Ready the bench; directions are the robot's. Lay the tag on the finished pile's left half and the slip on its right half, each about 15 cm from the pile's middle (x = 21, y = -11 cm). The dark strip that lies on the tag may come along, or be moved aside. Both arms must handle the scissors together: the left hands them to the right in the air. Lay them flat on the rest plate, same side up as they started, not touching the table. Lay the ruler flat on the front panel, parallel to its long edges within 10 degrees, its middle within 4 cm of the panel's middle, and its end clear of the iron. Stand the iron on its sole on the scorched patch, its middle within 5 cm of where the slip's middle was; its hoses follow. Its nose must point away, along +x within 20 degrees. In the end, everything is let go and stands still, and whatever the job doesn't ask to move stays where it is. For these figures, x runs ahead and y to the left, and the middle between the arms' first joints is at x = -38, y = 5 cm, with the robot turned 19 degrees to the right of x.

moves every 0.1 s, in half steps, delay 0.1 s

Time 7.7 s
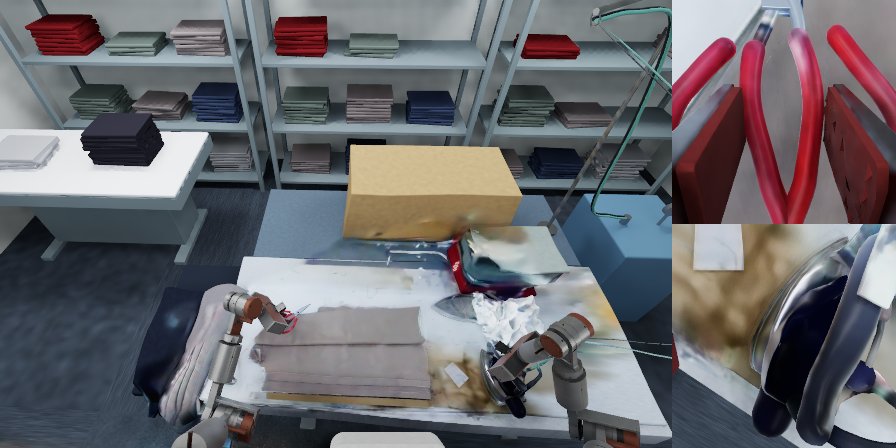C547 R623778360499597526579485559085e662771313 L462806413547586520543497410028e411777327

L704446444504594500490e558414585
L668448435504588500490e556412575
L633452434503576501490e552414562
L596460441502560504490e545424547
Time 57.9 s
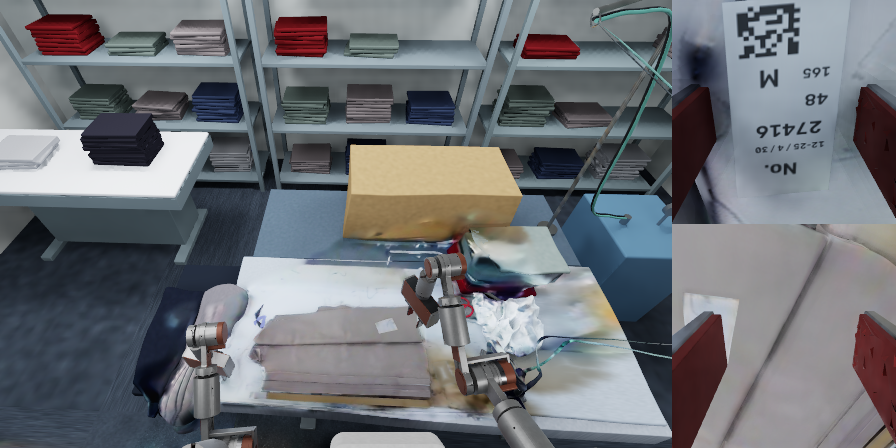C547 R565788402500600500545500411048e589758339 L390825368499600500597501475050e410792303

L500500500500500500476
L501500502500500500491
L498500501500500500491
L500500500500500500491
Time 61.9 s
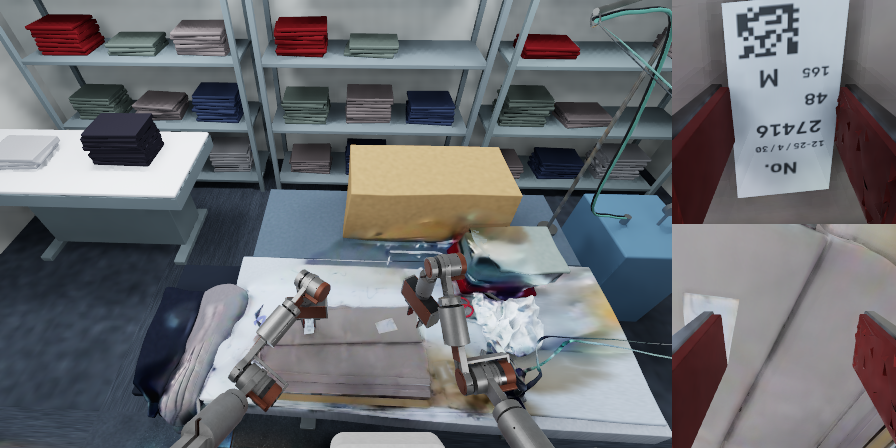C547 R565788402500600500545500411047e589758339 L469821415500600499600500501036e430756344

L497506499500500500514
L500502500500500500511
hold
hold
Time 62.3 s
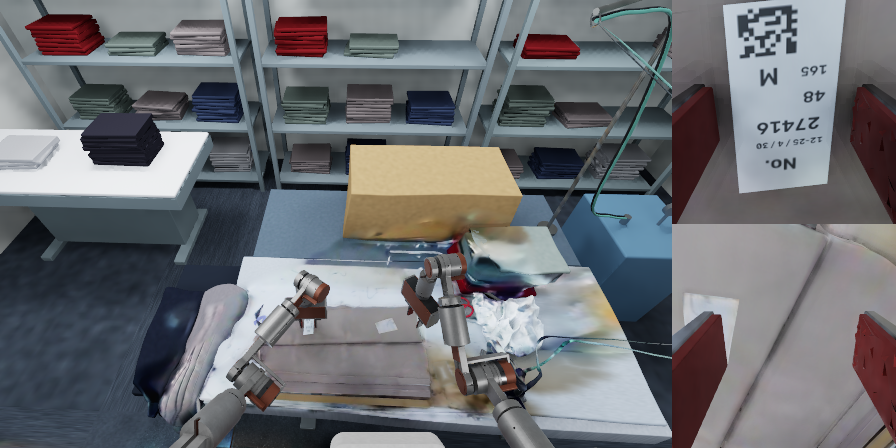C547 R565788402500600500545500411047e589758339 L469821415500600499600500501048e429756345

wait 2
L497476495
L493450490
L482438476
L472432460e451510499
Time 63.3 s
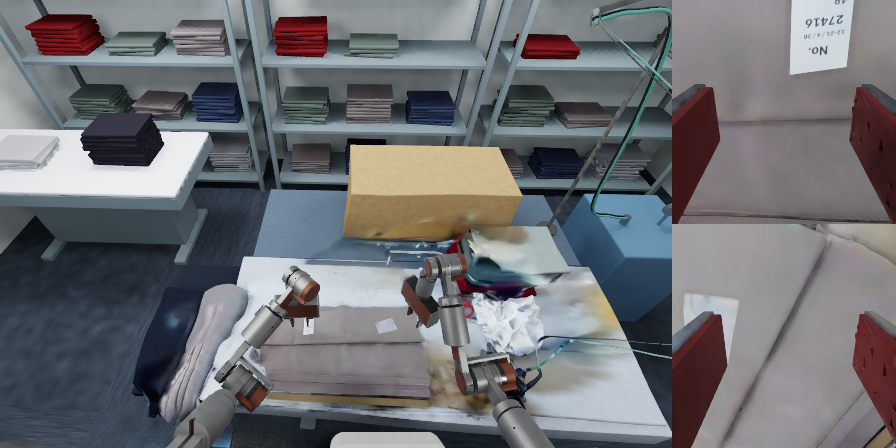C547 R565788402500600500545500411047e589758339 L462802406500600500600500500048e420758344

hold
hold
L498504496500496500500e502508495
L498510486502484499500e507528481
L494518469505470496500e513554458
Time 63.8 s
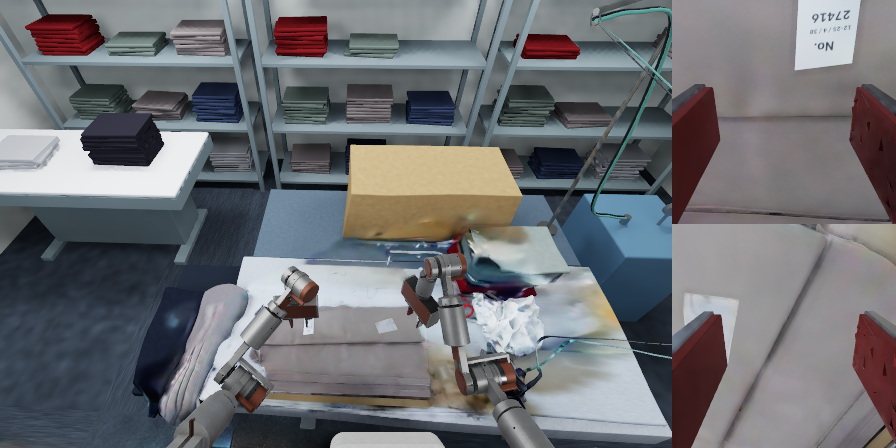C547 R565788402500600500545500411047e589758339 L461803405500600500600500507048e421762341

L485526454506456495500e519576438
L469532440504442494500e524586420
L448536423503428492500e527590403
L426542407499418494500e529588389
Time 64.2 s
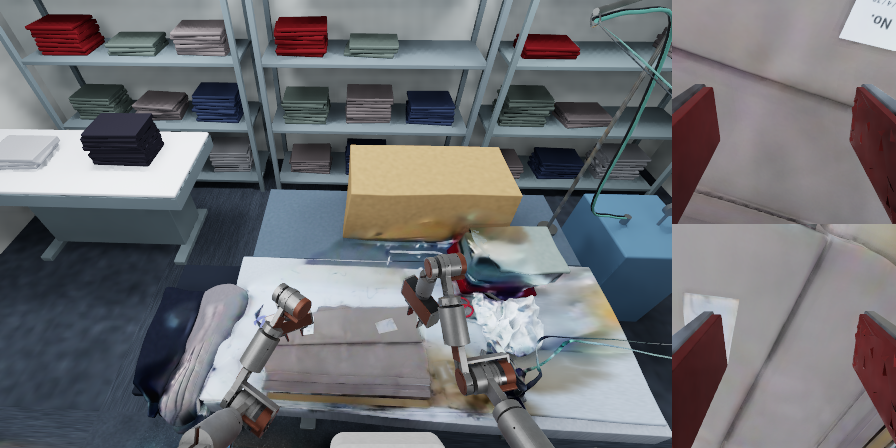C547 R565788402500600500545500411047e589758339 L454809392503600506587494550047e425777325

L411546388496412495500e530578382
L404544373493408499500e529568380
L404540369491412500500e526552388
L415534374490424503500e523538400
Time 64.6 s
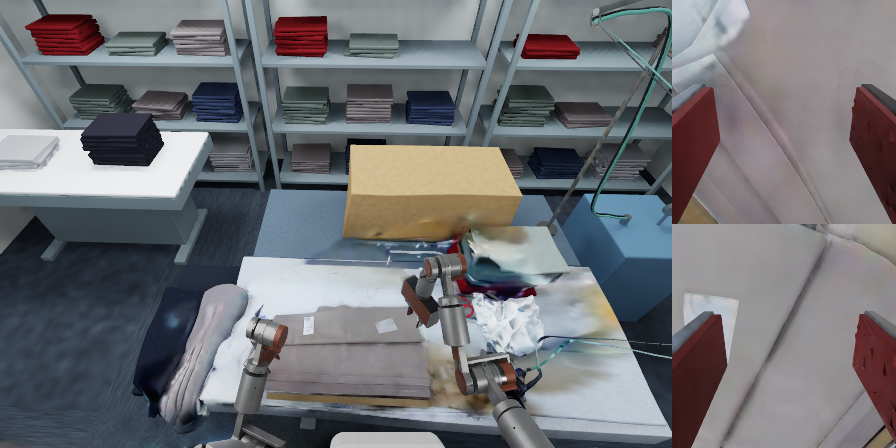C547 R565788402500600500545500411047e589758339 L434817367502600504534496594047e431792303

L437526395490444503500e517524425
L464514435494468501500e510512455
L487504477498488501500e504504485
hold
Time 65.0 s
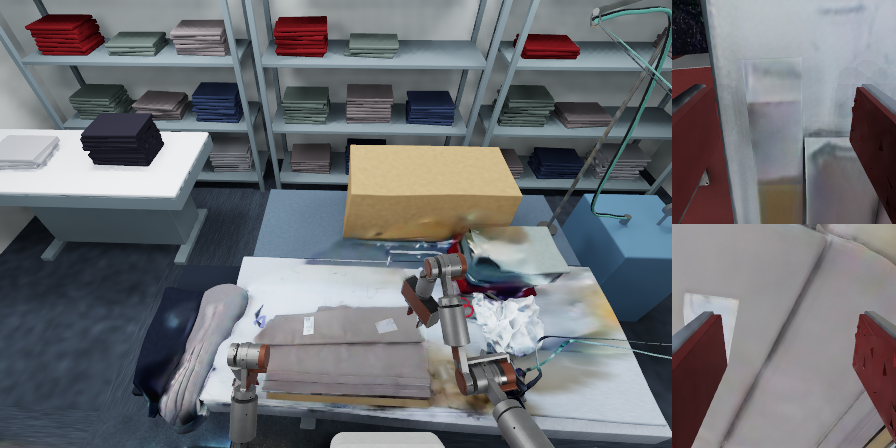C547 R565788402500600500545500411047e589758339 L425821352500600499507501600047e433796290

hold
hold
hold
L499502498500500500490
L499504498500500500490
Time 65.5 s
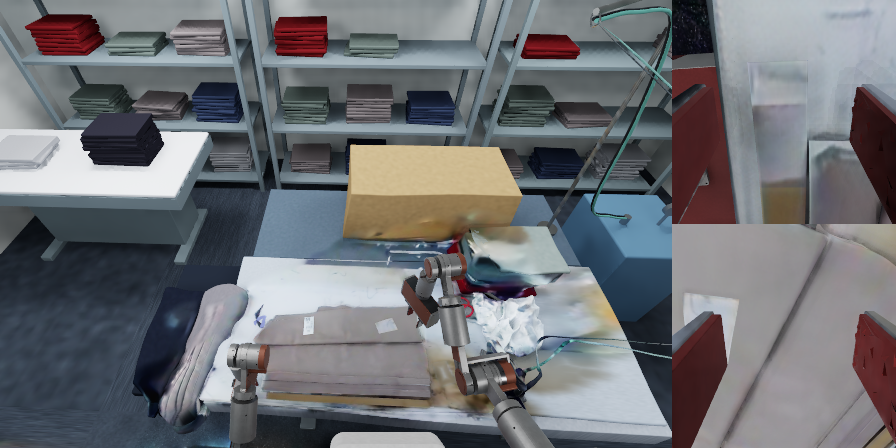C547 R565788402500600500545500411047e589758339 L425821352500600499507501600042e433797290

L499504498
L499504498e470506497
L497506499e463508498
L495506498
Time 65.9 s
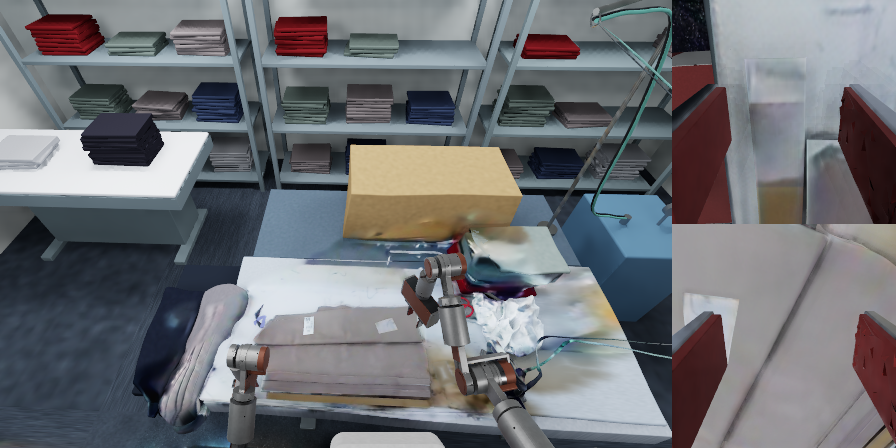C547 R565788402500600500545500411047e589758339 L424822352500600499506501600039e431797289

L498504496
hold
L500502500e476504500
L500504500e471504500
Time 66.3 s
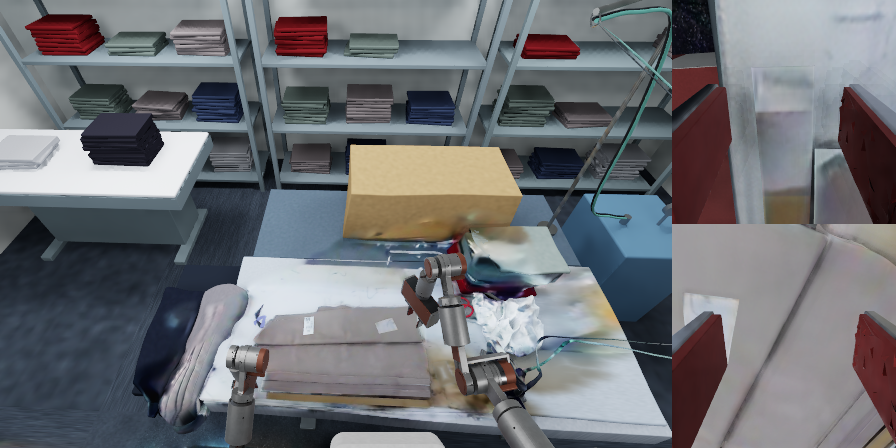C547 R565788402500600500545500411047e589758339 L424822351500600499506501600039e428798289

L497506499
L500506500
L500506500
L500506500
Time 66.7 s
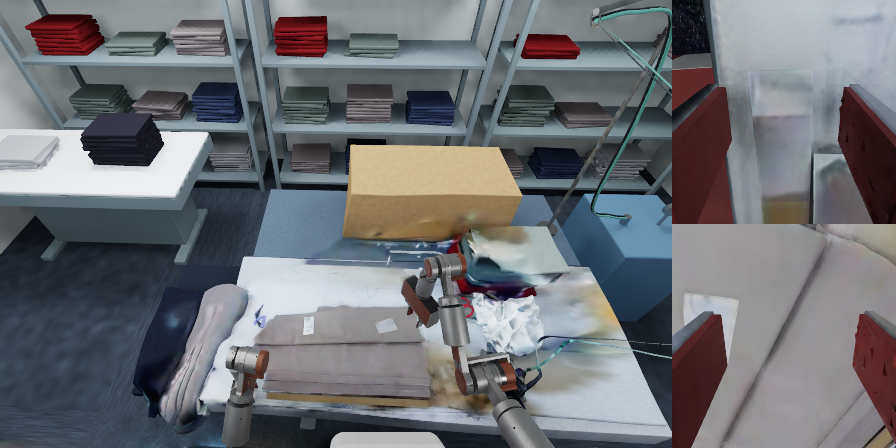C547 R565788402500600500545500411047e589758339 L424823352500600500507500600039e425798288

L502504499e473502500
L502504499e470502501
L499506498
L500506500
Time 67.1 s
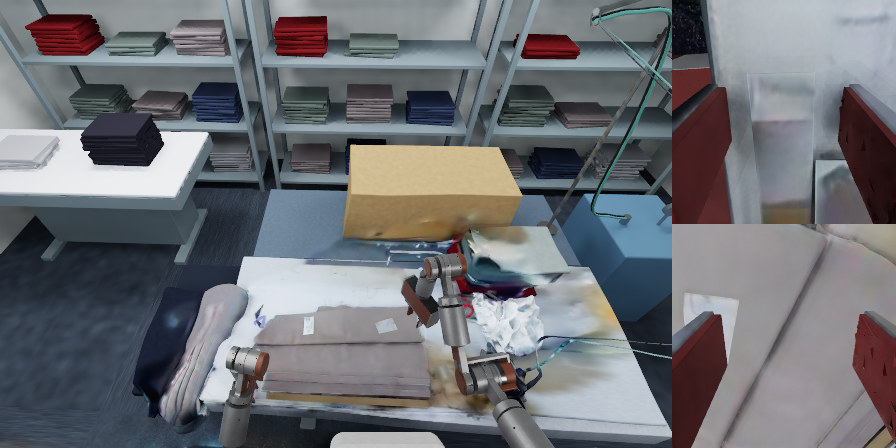C547 R565788402500600500545500411047e589758339 L424824351500600499507501600039e423799288

L500506500
L502506499
L502506499
L500500500
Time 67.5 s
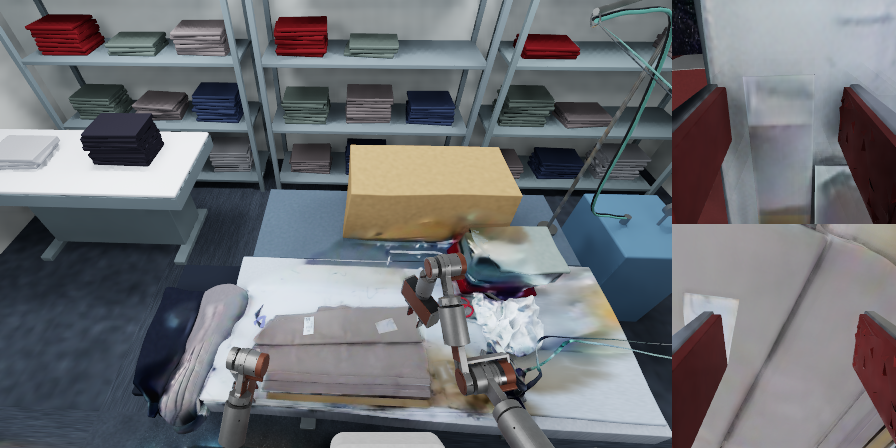C547 R565788402500600500545500411047e589758339 L424825352500600500507500600039e422799287

L500500500
L500500500
L502498499
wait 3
L499500498500500500474
L500500500500500500474
L502502499500500500490
L502500499500500500492
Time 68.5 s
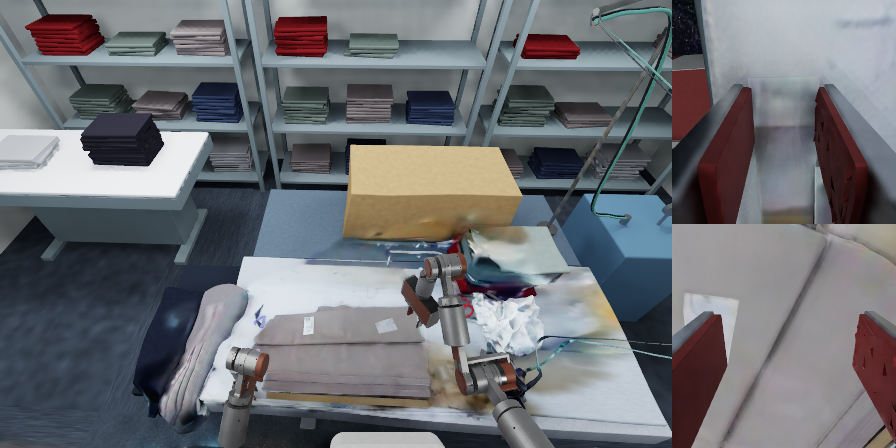C547 R565788402500600500545500411047e589758339 L424825352500600500507500600021e422799287

L500500500500500500492
L500500500500500500492
L500486500
L500472500
L502462528
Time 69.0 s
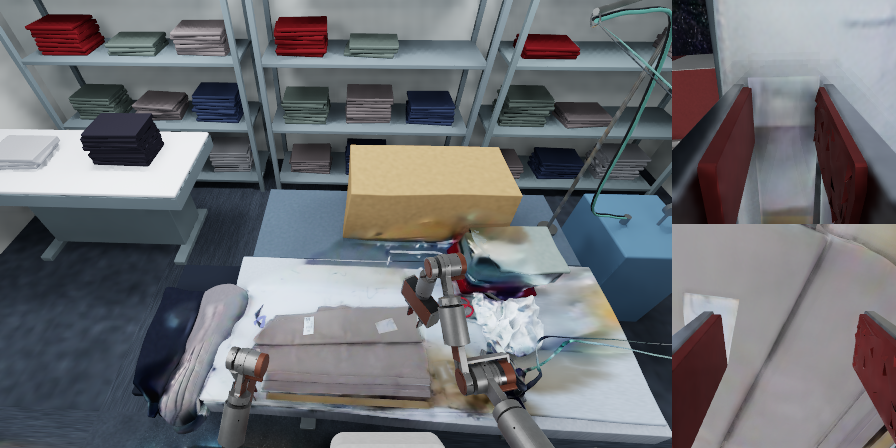C547 R565788402500600500545500411047e589758339 L424822351500600499507501600021e423798290

L505456553
L503472534
L501492511e490496511
Le489500501
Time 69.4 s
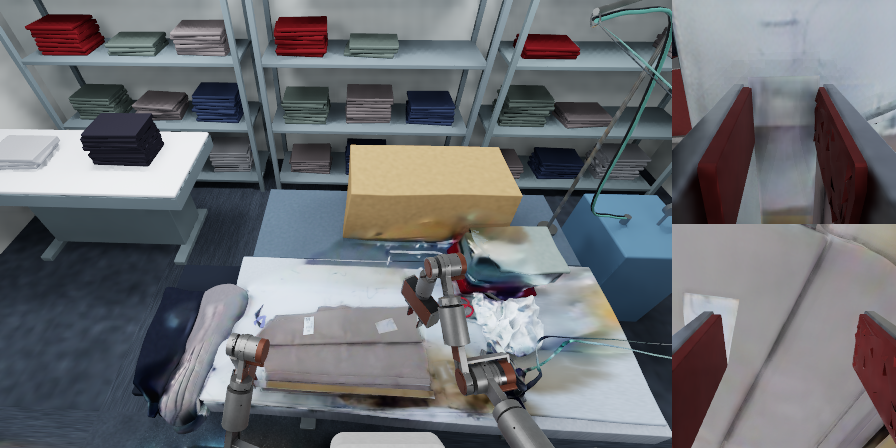C547 R565788402500600500545500411047e589758339 L425816358500600500507500600021e424795298

hold
hold
hold
L504500527e496492520
L511500583500496500490e493474559
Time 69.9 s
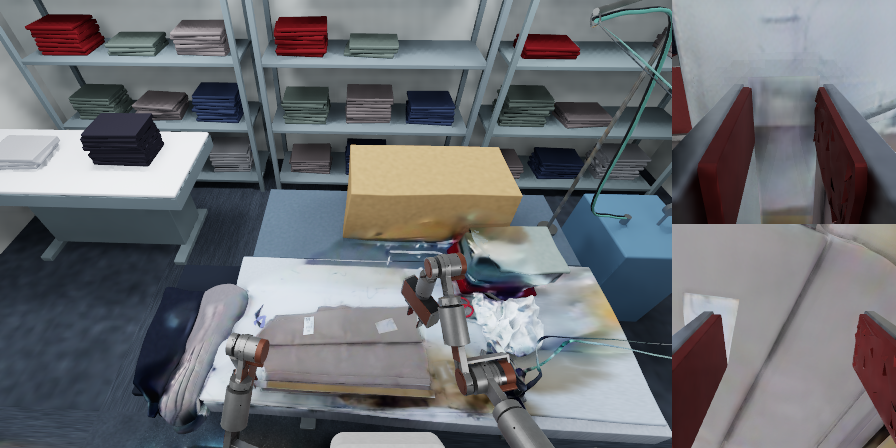C547 R565788402500600500545500411047e589758339 L425817360500600499507501600021e423793301

L515498619500492500490e488458586
L513496596e489462570
L504494540e496482529
L499498507
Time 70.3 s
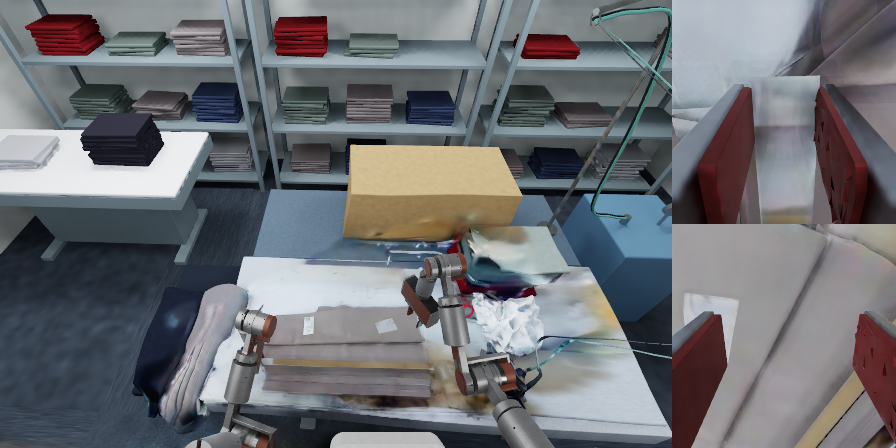C547 R565788402500600500545500411047e589758339 L427817378500600499504501600021e422788312

hold
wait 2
L500510500500498500490
L501518502
L500520500
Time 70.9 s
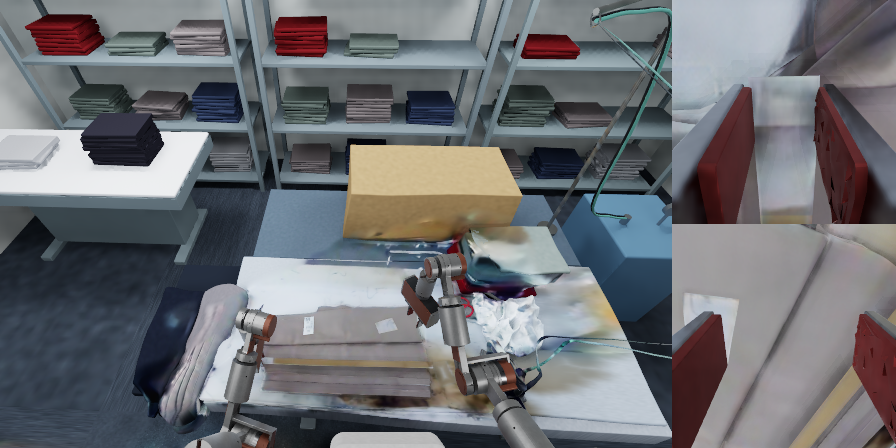C547 R565788402500600500545500411047e589758339 L428819378500600499503501600021e421788312

L500520500e476506492
L500516500e473504495
L497512499
L498506501500498500514
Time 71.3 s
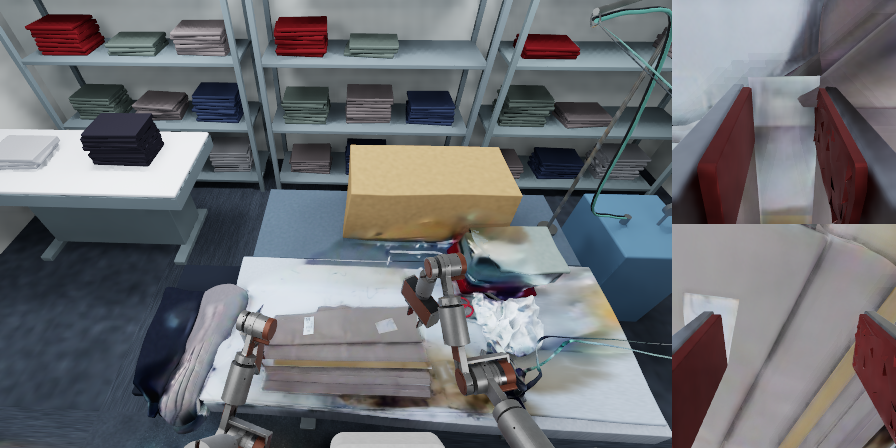C547 R565788402500600500545500411047e589758339 L427822378500600499502501600021e418789311

L500500500500498500512
hold
hold
hold
